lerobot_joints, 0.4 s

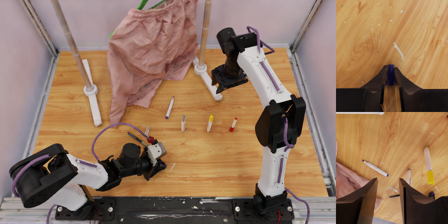R joints 16 115 116 -80 4 85, 396 -167 180, 18 -2 -98, -92 -35 -17, 34. L joints -53 82 9 44 11 1, 157 39 21, 35 -80 -48, -89 -44 8, 11. Camera -171 -9 979, 50 3 -86, 0 -100 -3
{"right_j1.pos": 16.1, "right_j2.pos": 115.5, "right_j3.pos": 115.6, "right_j4.pos": -79.9, "right_j5.pos": 4.3, "right_j6.pos": 85.4, "right_grip.pos": 39, "left_j1.pos": -52.9, "left_j2.pos": 82.3, "left_j3.pos": 9.4, "left_j4.pos": 43.8, "left_j5.pos": 11.5, "left_j6.pos": 1.4, "left_grip.pos": 12}

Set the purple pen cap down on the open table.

{"right_j1.pos": 17.3, "right_j2.pos": 115.6, "right_j3.pos": 115.0, "right_j4.pos": -78.8, "right_j5.pos": 6.1, "right_j6.pos": 84.1, "right_grip.pos": 39, "left_j1.pos": -52.9, "left_j2.pos": 82.4, "left_j3.pos": 9.4, "left_j4.pos": 44.2, "left_j5.pos": 11.5, "left_j6.pos": 1.5, "left_grip.pos": 32}
